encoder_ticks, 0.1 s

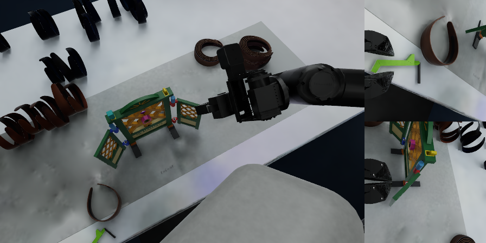R joints -59 -74 63 -137 -139 20 -61, 402 -154 265, 46 26 -85, 2 -96 -28, 0. L joints -42 91 -115 -93 38 -35 -13, 197 360 18, 34 -62 -71, -88 -48 0, 29. Camera 165 21 872, 34 -17 -93, -44 -90 0
1372,1203,2767,488,461,2274,1357,0,1565,3087,741,990,2481,1646,1896,29

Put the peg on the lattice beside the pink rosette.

1372,1203,2767,488,461,2274,1357,0,1565,3077,741,992,2482,1651,1904,29
